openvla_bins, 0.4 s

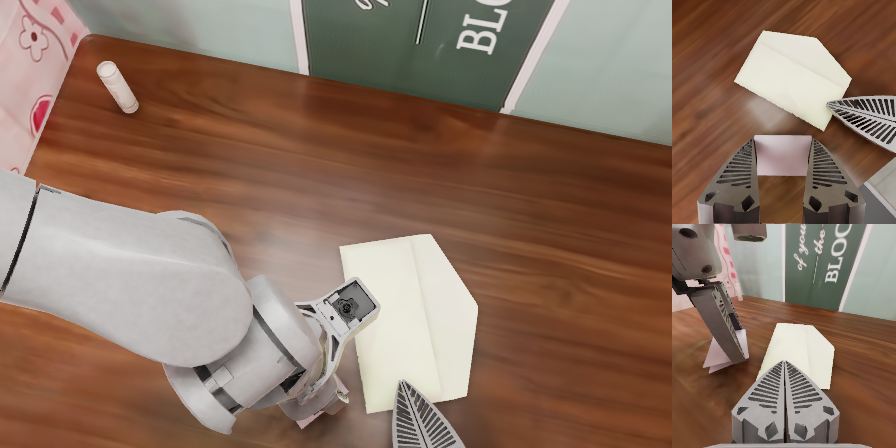R 83 204 691, -23 -62 75, 96 -25 9, 0. L -29 168 688, 8 27 96, 61 75 -26, 98. Camera 745, 0 -33 -94

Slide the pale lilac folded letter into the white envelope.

128 128 128 128 128 128 0 133 124 130 129 134 139 198
